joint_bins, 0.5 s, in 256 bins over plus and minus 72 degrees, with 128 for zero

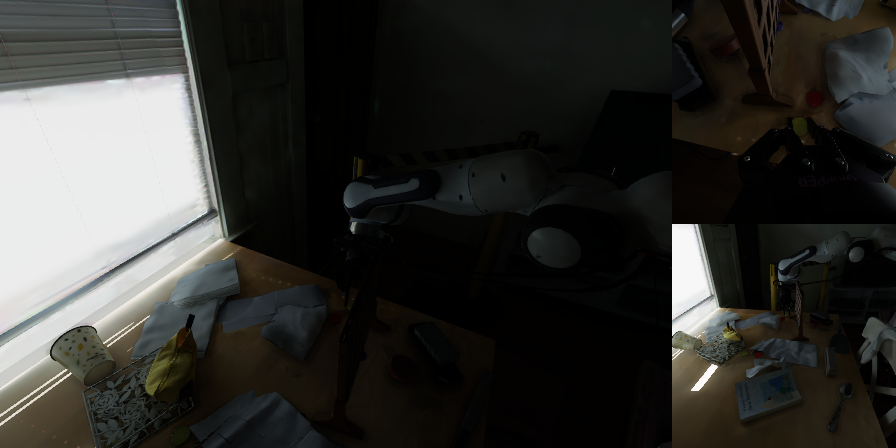R joints 1 68 -7 -54 36 98 45, 689 93 15, -30 51 -81, 87 50 0, 31. Camera 292 589 668, 58 -61 -54, -72 -70 2

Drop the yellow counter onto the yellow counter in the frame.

136 105 127 106 121 138 104 0
